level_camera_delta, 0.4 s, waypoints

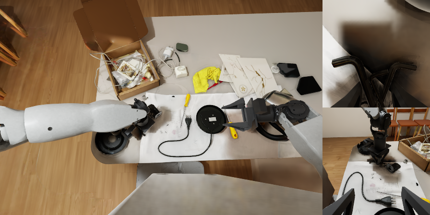R 232 561 166, -97 25 1, 1 0 100, 60. L -91 768 184, -1 100 -1, -73 0 68, 36. Base. Head 0 70. Camera 781, -1 94 34, 100 1 0

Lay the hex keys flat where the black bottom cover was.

R500500500500500500501 L485481474497500501491 B500500500
